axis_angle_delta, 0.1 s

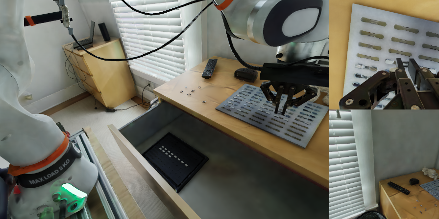R 605 -272 46, 1 -3 -100, -26 96 -3, 14. Camera 121 -403 407, 40 69 -60, 79 -60 -16

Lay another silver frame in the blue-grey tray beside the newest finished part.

position: 1.2 -2.6 0.1; rotation: 0.32 0.11 -0.94 5.6; gripper: 0.4
